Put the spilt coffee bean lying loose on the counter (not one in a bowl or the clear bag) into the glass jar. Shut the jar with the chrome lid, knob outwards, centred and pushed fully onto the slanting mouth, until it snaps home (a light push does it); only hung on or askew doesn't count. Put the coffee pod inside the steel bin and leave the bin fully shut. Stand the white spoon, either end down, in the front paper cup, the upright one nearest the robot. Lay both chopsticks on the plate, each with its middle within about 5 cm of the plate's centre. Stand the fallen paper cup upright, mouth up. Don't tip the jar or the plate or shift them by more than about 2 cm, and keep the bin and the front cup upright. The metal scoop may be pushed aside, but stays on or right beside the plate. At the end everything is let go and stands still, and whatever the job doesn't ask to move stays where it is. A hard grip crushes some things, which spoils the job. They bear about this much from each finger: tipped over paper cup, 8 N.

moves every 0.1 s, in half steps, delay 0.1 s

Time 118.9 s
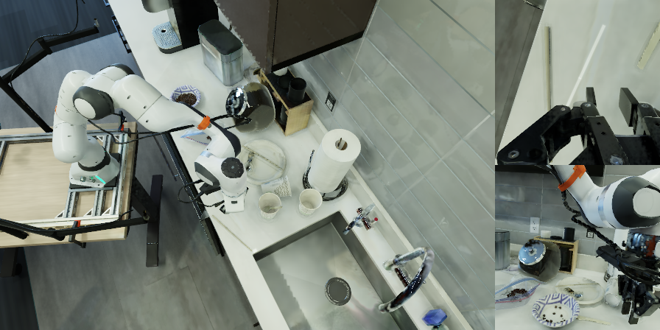C563 R490810362498600500567501574031e395699418

R465494457501502496500
R469494465
R469494465
R473496473
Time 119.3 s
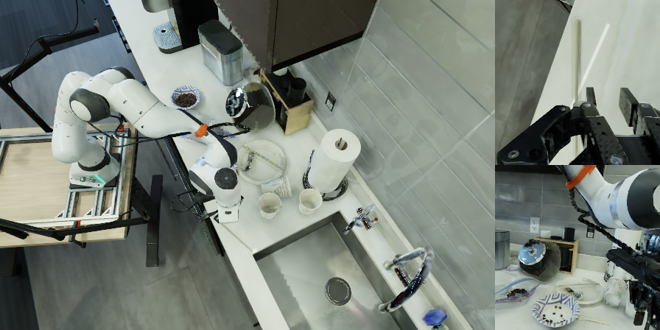C563 R486810354497600500568502573031e395699416

R473496476
R477496481500500493500
R480494483500500493500
R481494486502500494500
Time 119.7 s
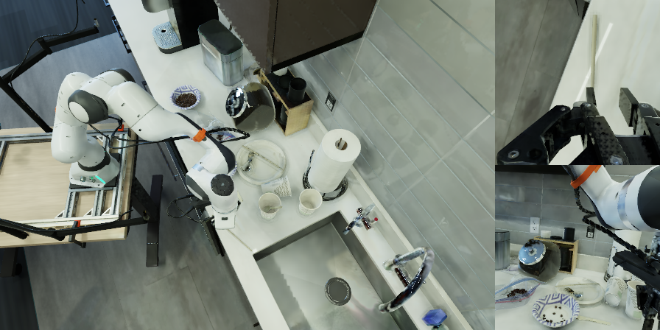C563 R483810349497600500569502573031e394699414

R481494489
R483494490
R483496490
R485496494
